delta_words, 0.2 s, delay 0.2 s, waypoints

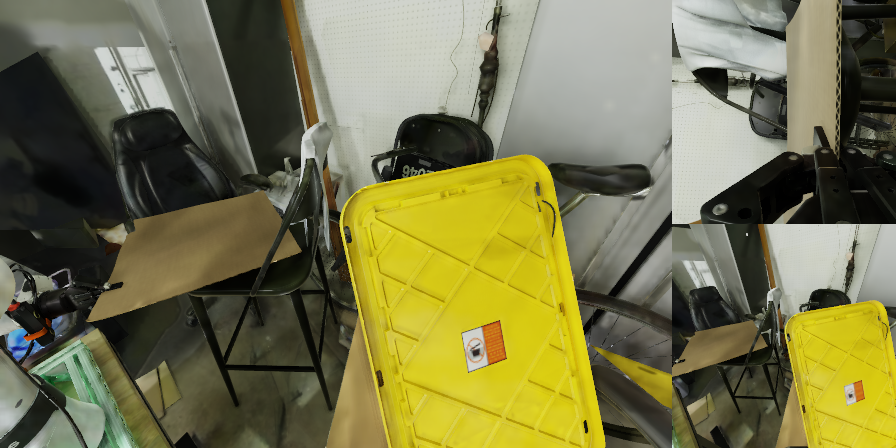R -680 548 535, 93 3 36, 0 100 -9, 2. Camera 544, -5 58 82, 100 8 0

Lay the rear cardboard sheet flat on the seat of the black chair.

R right 11 down 35 near 7 tipaway 1 close 2
